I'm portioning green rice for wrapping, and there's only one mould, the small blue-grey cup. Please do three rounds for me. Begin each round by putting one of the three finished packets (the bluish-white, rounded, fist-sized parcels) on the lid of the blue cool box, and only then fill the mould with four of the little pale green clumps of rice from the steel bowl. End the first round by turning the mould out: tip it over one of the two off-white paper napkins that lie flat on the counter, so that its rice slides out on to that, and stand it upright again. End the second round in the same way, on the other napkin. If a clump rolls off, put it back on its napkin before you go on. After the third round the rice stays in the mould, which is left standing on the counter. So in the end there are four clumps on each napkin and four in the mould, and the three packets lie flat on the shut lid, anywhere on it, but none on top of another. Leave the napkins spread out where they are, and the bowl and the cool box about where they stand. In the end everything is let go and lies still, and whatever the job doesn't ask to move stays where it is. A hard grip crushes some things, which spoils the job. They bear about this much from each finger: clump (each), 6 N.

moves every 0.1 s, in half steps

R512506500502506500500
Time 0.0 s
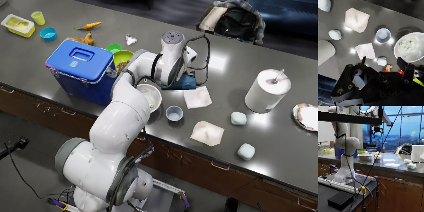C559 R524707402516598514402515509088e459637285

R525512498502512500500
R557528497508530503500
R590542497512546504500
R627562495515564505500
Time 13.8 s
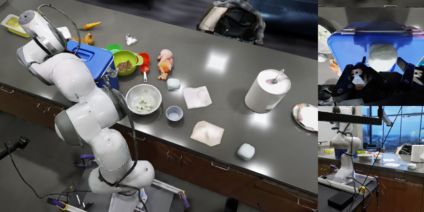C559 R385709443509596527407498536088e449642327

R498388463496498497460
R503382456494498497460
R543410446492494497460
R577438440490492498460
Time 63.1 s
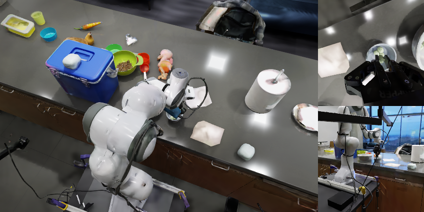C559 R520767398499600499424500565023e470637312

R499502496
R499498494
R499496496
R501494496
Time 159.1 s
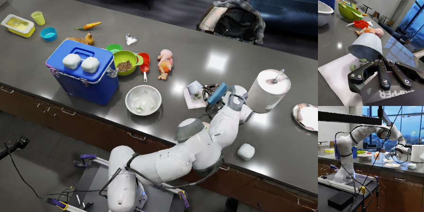C559 R563767448442528577566461564006e534687319

R517468507509502510494
R517470505509502510494
R517470505509502510495
R515478505507502509494
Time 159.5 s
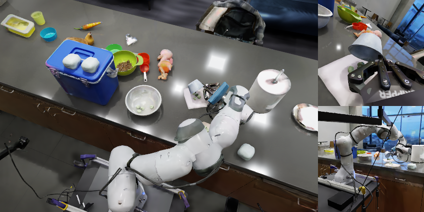C559 R564764448442524577567460563006e535688319

R512486502505502507494
R506496503
hold
hold
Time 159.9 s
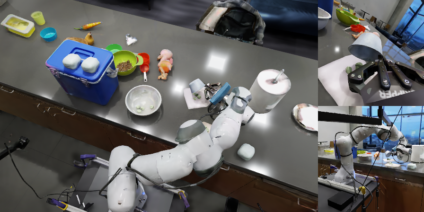C559 R566764449442521578568461561006e535689319

hold
hold
hold
hold
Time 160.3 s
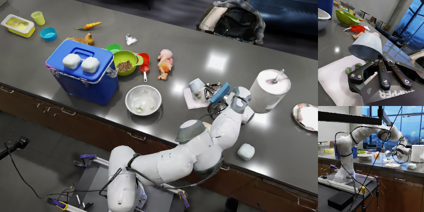C559 R565763449442521578569461561006e536689319

hold
hold
hold
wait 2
R495494503489500492495
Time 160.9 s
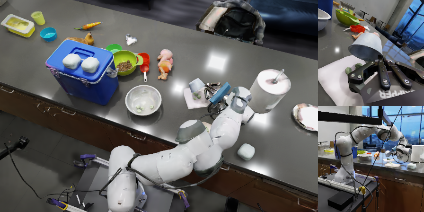C559 R565763449442521578569461561006e536689319

R490488509482500485494
R478474523461500467494
R466464533439500449494
R458460532429500440494
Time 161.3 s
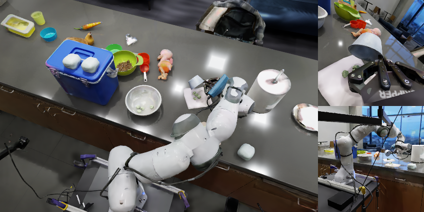C559 R565761453444534575566463566006e532683322

R457456525426500435495
R466466511422500430495
R478480496419502428495
R488494488420504430494
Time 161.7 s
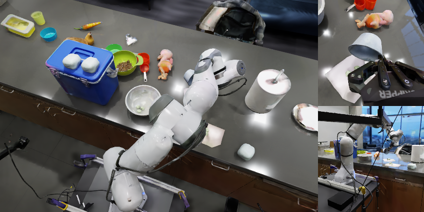C559 R557753459463580548552475582006e512666336

R493498491424504431495
R492502485424502431494
R490504474422500432495
R480510438420516446495
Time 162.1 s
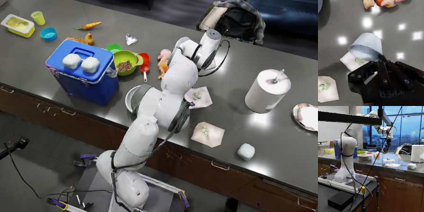C559 R553751458493598516547489587006e499662345

R473516408424532459495
R465524370428544468495
R459530343432550472495
R452532326431550474495
